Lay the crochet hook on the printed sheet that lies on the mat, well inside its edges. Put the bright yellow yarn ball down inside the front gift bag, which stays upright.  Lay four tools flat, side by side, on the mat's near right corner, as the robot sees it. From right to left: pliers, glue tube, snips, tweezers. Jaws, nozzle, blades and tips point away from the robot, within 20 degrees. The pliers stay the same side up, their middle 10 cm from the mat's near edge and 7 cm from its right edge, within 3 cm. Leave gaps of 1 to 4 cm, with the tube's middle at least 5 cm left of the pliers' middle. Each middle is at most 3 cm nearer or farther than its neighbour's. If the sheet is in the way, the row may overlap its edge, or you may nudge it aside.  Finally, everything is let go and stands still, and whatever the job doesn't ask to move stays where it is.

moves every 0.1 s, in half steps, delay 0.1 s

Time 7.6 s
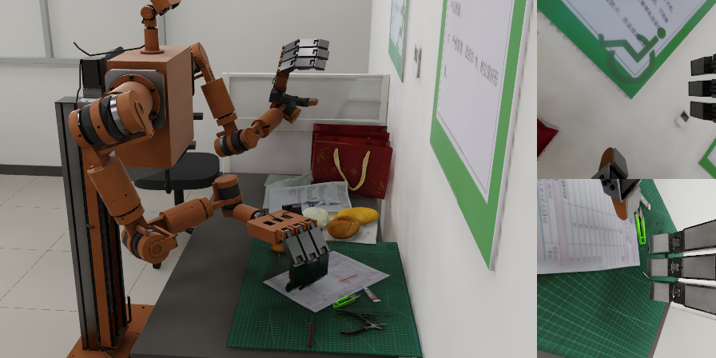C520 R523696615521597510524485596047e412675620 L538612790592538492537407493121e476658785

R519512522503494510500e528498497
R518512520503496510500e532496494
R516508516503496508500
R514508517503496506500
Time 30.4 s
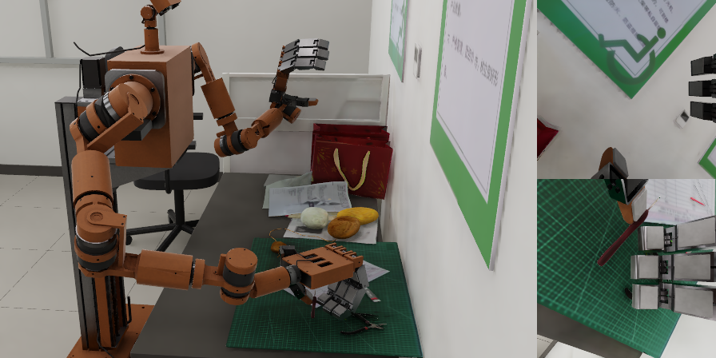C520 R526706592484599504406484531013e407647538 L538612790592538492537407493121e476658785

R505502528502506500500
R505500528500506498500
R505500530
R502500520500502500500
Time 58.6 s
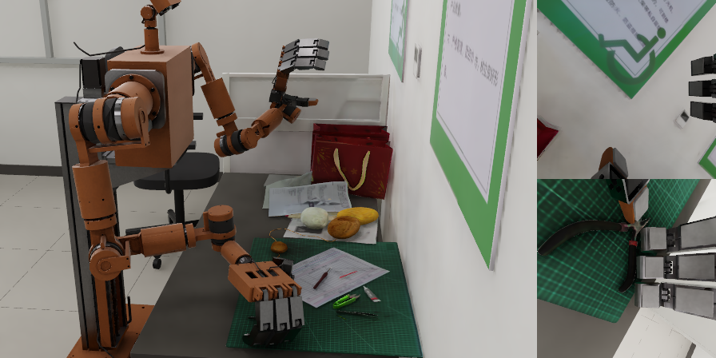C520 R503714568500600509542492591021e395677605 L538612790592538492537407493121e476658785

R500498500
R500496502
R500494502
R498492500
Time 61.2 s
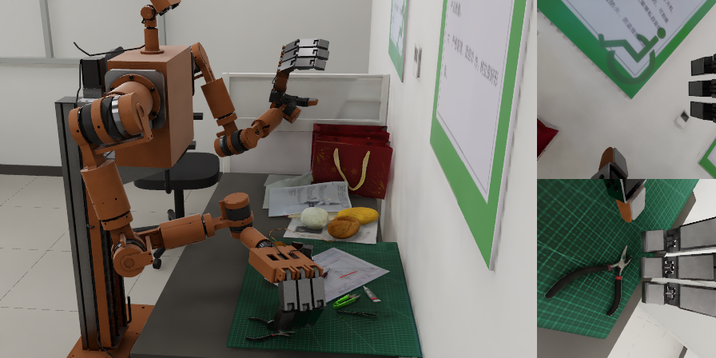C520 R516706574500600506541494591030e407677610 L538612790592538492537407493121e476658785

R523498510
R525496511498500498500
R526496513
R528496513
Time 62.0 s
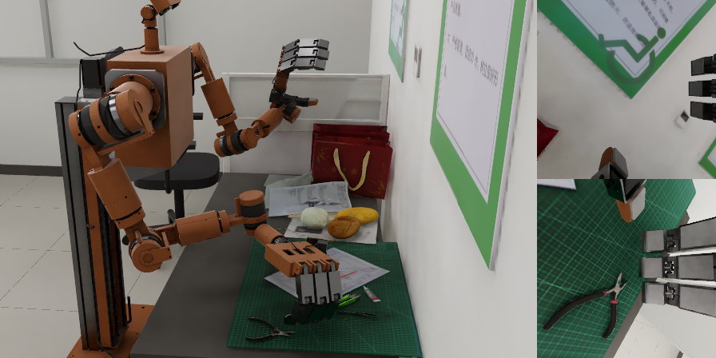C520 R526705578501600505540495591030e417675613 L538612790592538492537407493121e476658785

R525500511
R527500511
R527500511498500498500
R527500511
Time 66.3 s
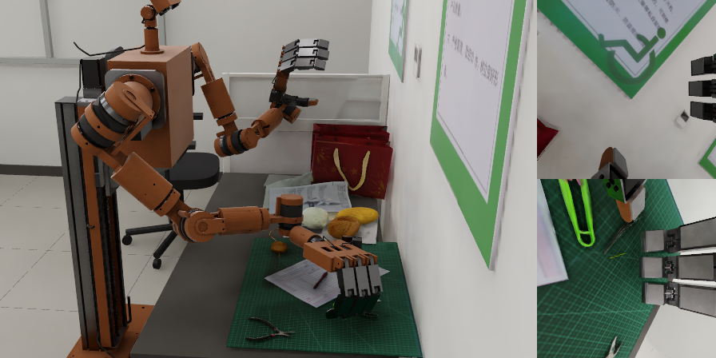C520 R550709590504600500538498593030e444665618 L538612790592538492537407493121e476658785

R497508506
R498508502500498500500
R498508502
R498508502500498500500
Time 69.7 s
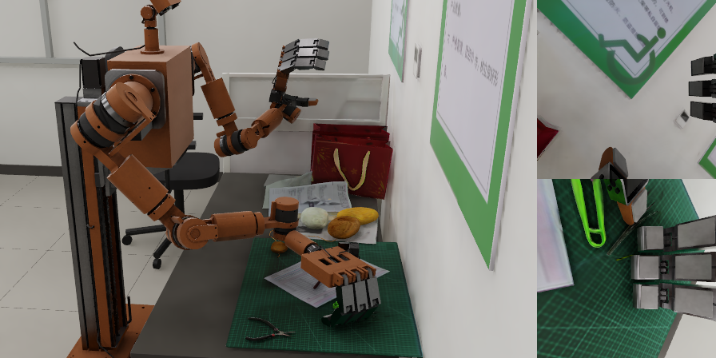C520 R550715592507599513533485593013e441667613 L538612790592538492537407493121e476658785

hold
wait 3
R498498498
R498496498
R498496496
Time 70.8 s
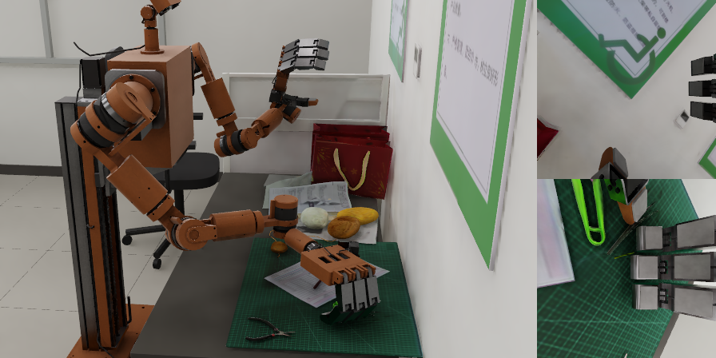C520 R549712591505599513534486593012e440668612 L538612790592538492537407493121e476658785

R494478501
R490490503
R487496506
R484498504
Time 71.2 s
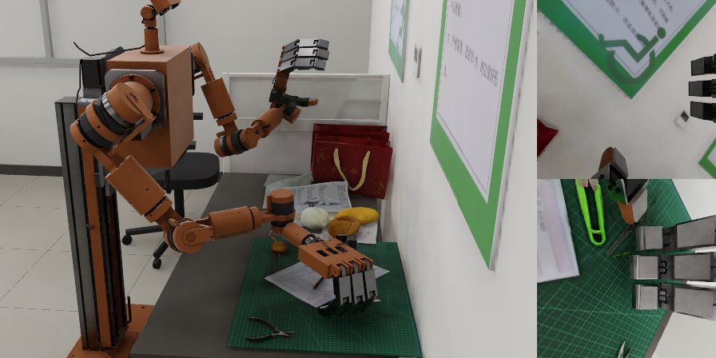C520 R548709592506599513534486593012e438669612 L538612790592538492537407493121e476658785

R484498504
R486498504
R490498503
R490498503
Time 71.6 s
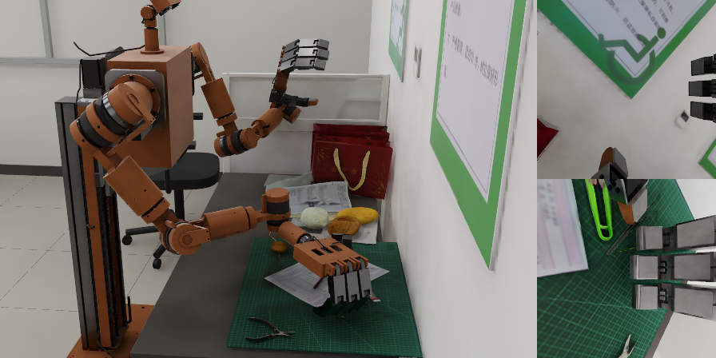C520 R545709593506599513534486593012e436670612 L538612790592538492537407493121e476658785

R490496503
R492496501
R492498501
R492498501
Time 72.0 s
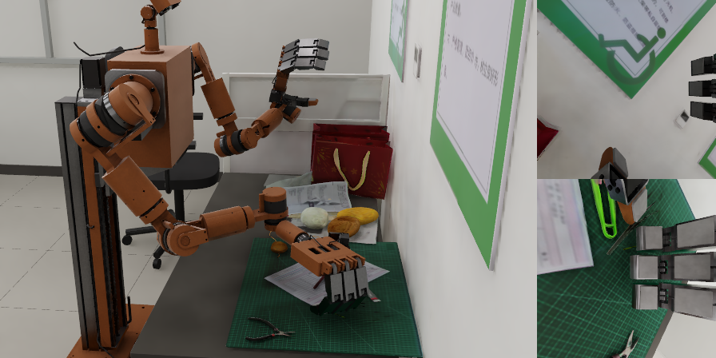C520 R543709594506599513534486593012e435670612 L538612790592538492537407493121e476658785

R492498503
R494498503
R494498501
R494498501
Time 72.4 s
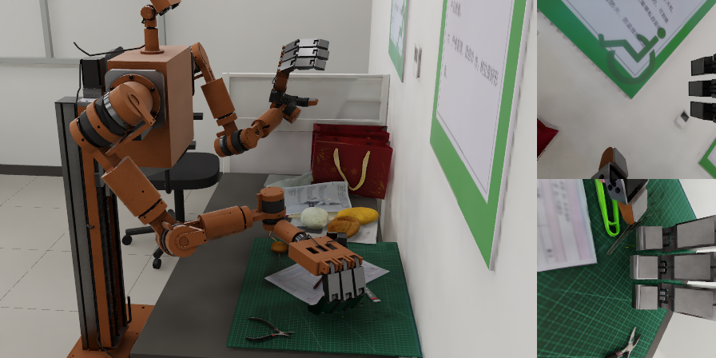C520 R542709594506599513534486593012e434671612 L538612790592538492537407493121e476658785

R496498500
R496498500
R494498501
R494498499
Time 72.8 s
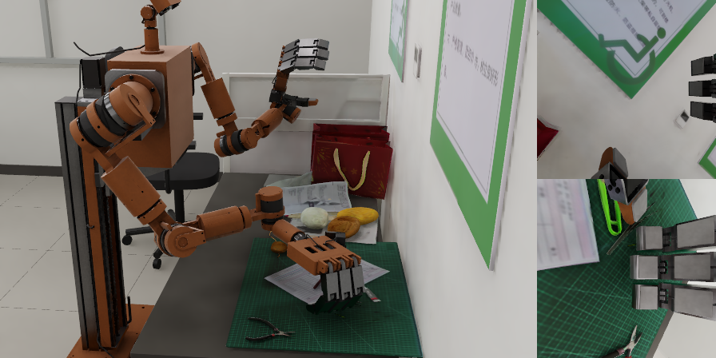C520 R541709595506599513534486593012e433671612 L538612790592538492537407493121e476658785

R494498501
R496498500
R496498500
R496498500
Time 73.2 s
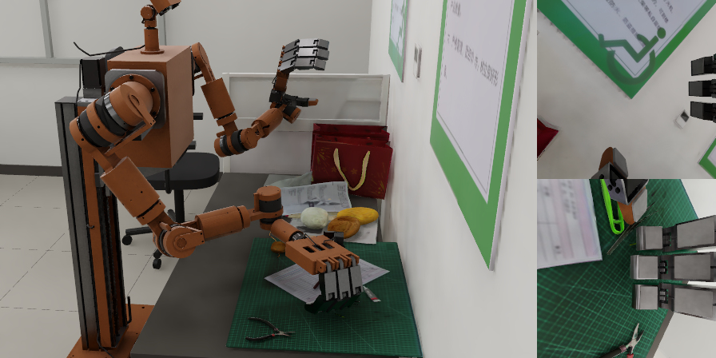C520 R540709595506599513534486593012e432671612 L538612790592538492537407493121e476658785

R496498500
hold
hold
hold
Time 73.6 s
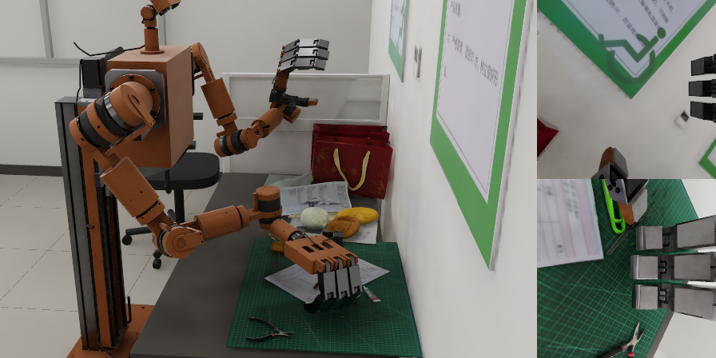C520 R540708596506599513534486593012e432672612 L538612790592538492537407493121e476658785

hold
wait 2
R490500503
R479500508498498500500
R475502511
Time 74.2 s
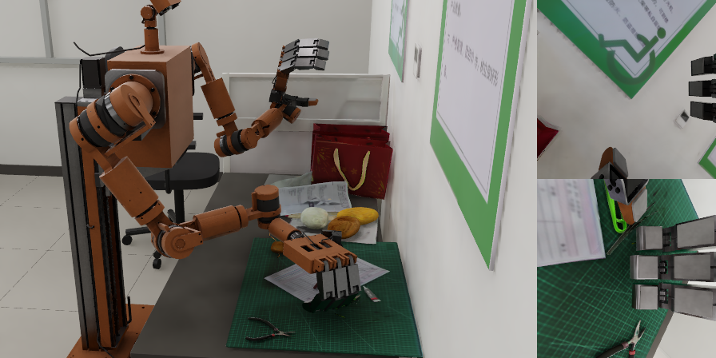C520 R538708596505599513534486593012e430672612 L538612790592538492537407493121e476658785

R475502511498496500500
R475502513
R473502513498496500500
R473502513
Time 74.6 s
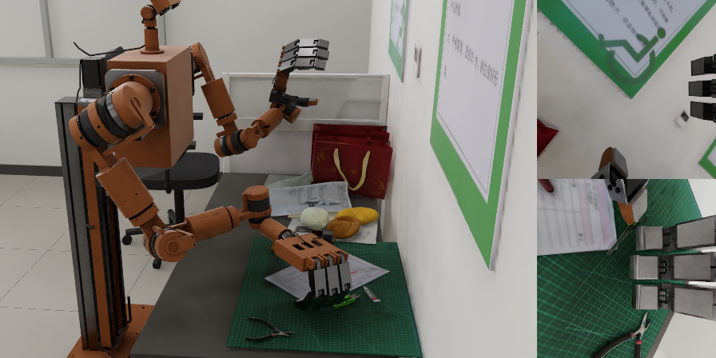C520 R533709599505599512531487594012e425674612 L538612790592538492537407493121e476658785

R473502511496498500500
R473502511496496500500
R477500511
R477502511498498500500
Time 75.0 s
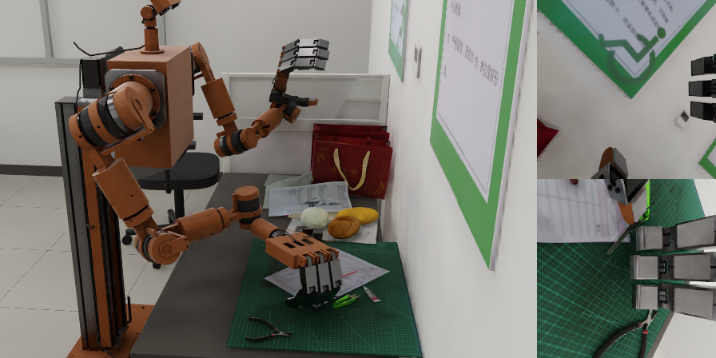C520 R528709601505599510529489595012e420675612 L538612790592538492537407493121e476658785

R475502513498496500500
R473502513
R473502511498496500500
R473502511
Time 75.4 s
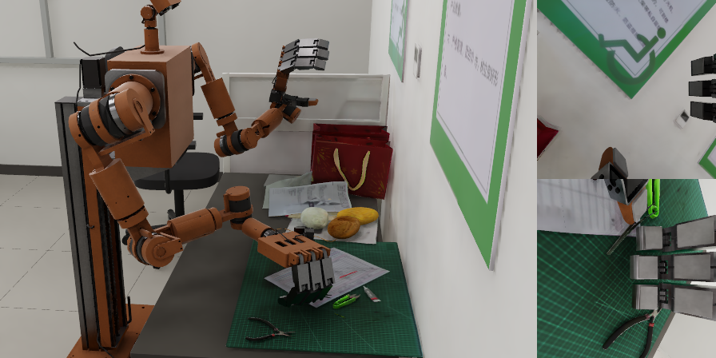C520 R523709604504600509527490596012e416676611 L538612790592538492537407493121e476658785

R473500513496498500500
R473500513496496500500
R483500508
R481502508
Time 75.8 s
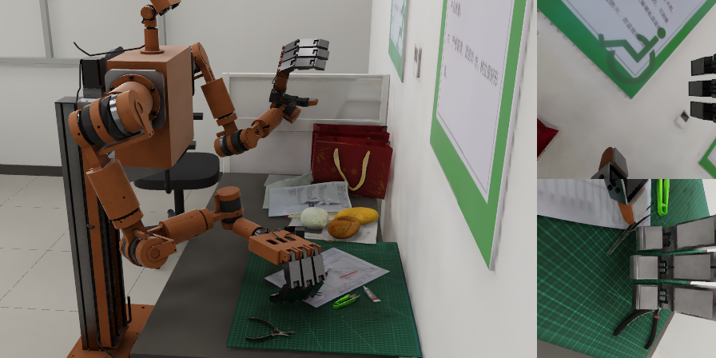C520 R518709607504600507525492597012e411677611 L538612790592538492537407493121e476658785

R477502511498498500500
R473502513
R473502513498496500500
R475502511
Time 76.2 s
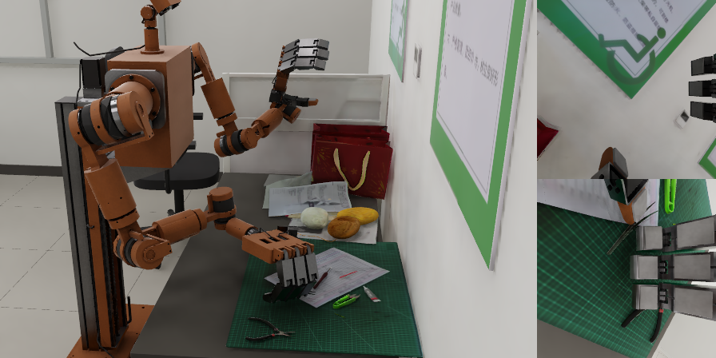C520 R513710609504600506523494597012e407677611 L538612790592538492537407493121e476658785

R477502511496496500500
R479500510
R481500508
R489500505
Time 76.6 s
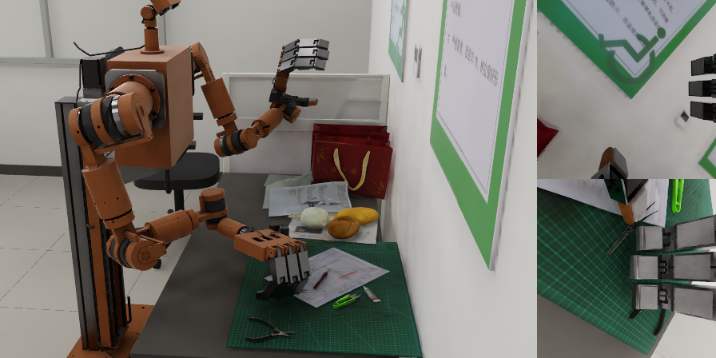C520 R508710611504600504521495598012e403678611 L538612790592538492537407493121e476658785

R491502505498498500500
R487502506
R487502506
R489502505500498500500
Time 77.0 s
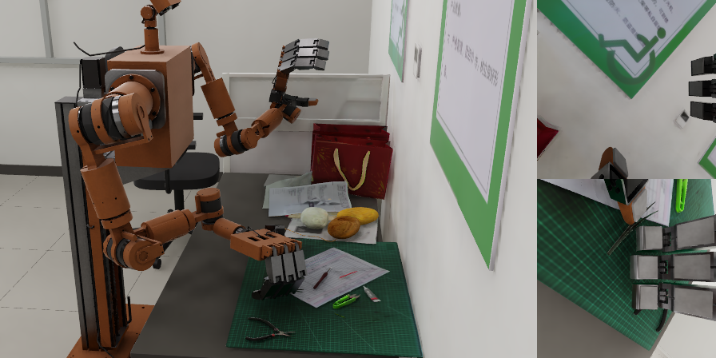C520 R506710612503600503520496598012e401678610 L538612790592538492537407493121e476658785

R489502505
R489502505
R491502505498498500500
R492502503
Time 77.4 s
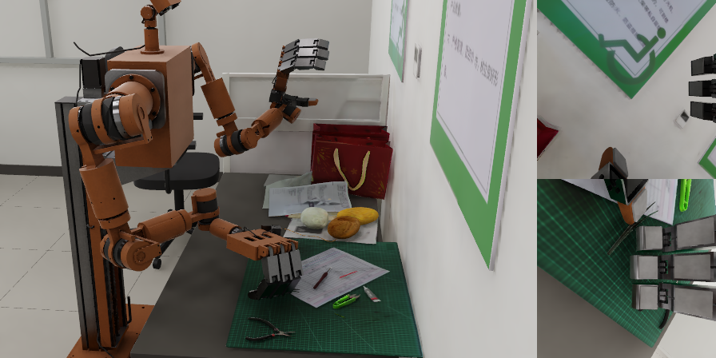C520 R503711613503600503519497598012e400678610 L538612790592538492537407493121e476658785

R494500503
R494500503
R494500503
R494500503
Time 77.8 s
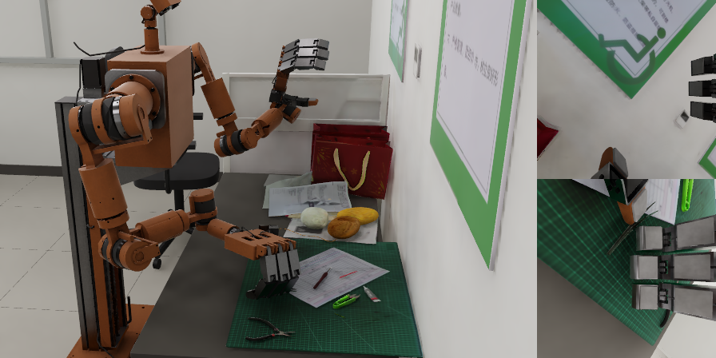C520 R502711614503600502519498598012e399678610 L538612790592538492537407493121e476658785

R496500502
R498502502
R498504502
R498506500
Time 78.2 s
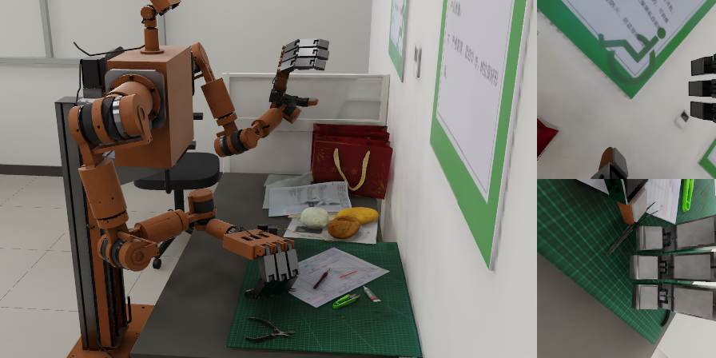C520 R501711614503600502519497598012e398678610 L538612790592538492537407493121e476658785

R498506500498498500500
R498504500
R498504500
hold
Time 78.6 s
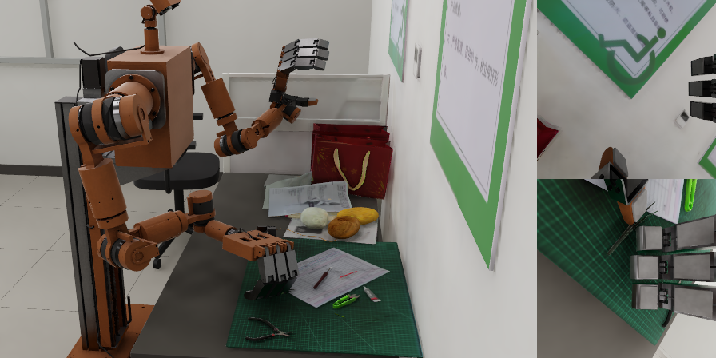C520 R501712615503600502518498598012e398678610 L538612790592538492537407493121e476658785

R500504500
R500506500
R500504500
hold
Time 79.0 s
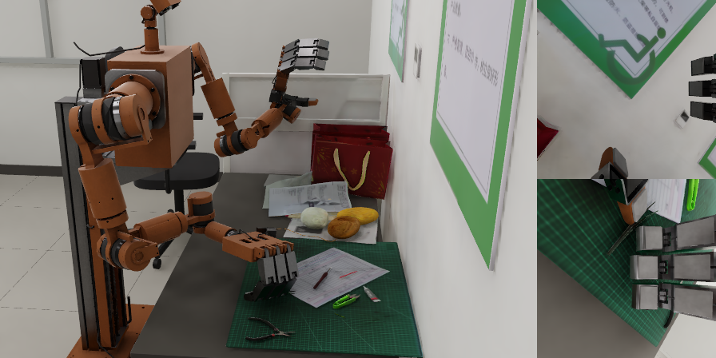C520 R501713615503600501518498598012e398678610 L538612790592538492537407493121e476658785

hold
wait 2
R500500502500500500512
R500500502500500500512
R500498502
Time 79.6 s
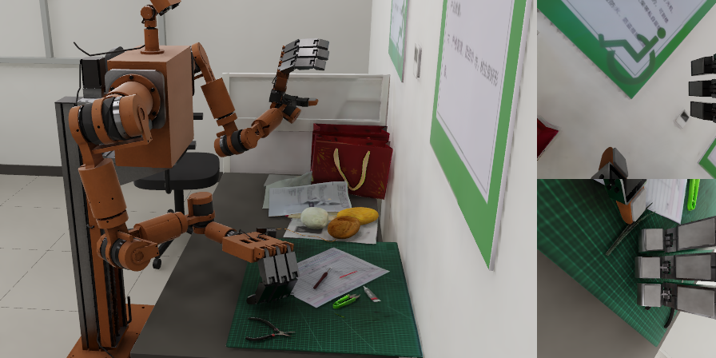C520 R501713615503600501518498598024e398678610 L538612790592538492537407493121e476658785

R500494502
R500492502
R500490500
R500486500
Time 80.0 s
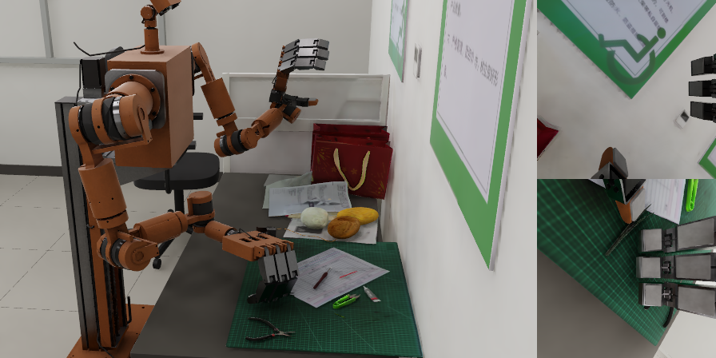C520 R501712615503600501518498598024e398678610 L538612790592538492537407493121e476658785

R500480500
R500476502
R500472502
R500482502
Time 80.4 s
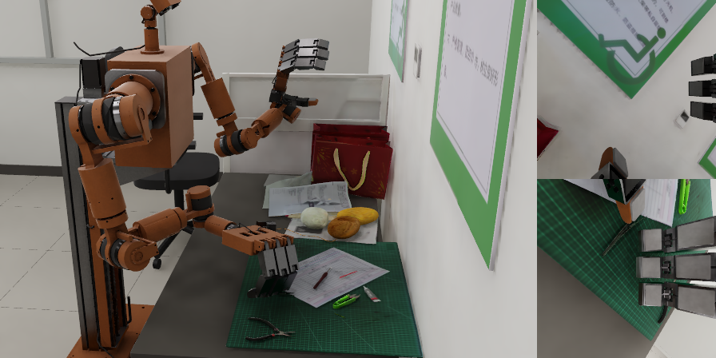C520 R501708615503600501518498598024e397678610 L538612790592538492537407493121e476658785

R500494500
hold
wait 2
R512500499500496500505
R524498497500490500505
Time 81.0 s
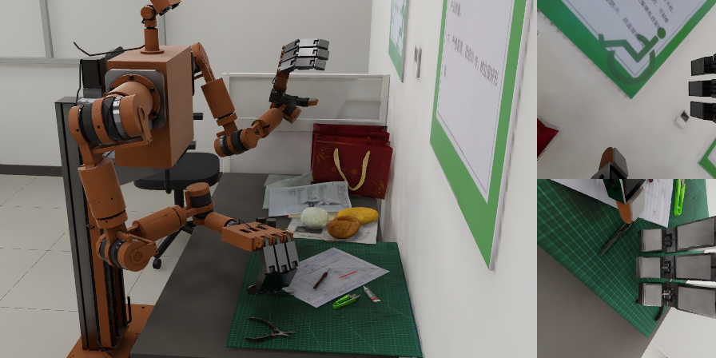C520 R501706615503600501517498598026e397678610 L538612790592538492537407493121e476658785

R524496495500490500500
R524498495500490500511
R528498495498490500509
R530496495498488500500
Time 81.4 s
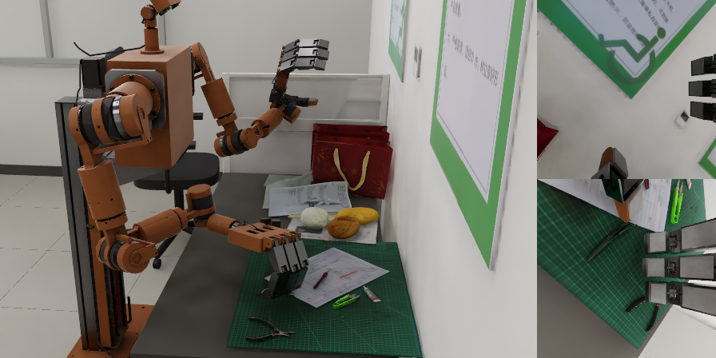C520 R506706614503600501510498599038e398678606 L538612790592538492537407493121e476658785

R528496495500488500500
R527496493500488500500
R527496493498488500500
R520498496498492500500
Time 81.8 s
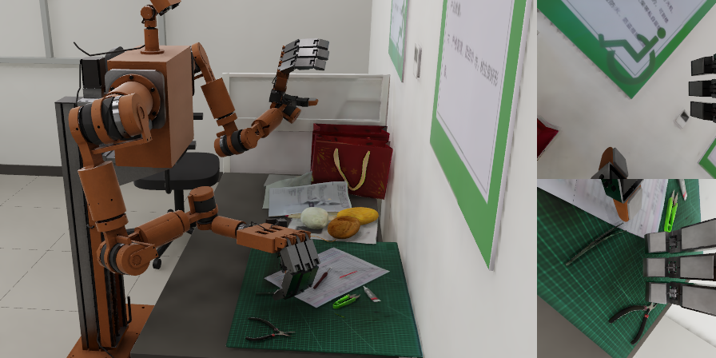C520 R512705613503600501501499600038e400678601 L538612790592538492537407493121e476658785

R520498496500492500509
R526498495500490500509
R530498495498490500500
R530498495498488500500
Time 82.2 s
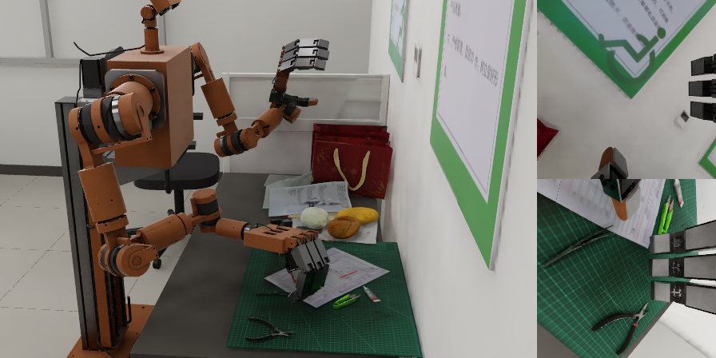C520 R517704612502600501495500600047e402678596 L538612790592538492537407493121e476658785

R530496495500488500500
R528498495500488500500
R522498496500490500500
R524500495498492500500
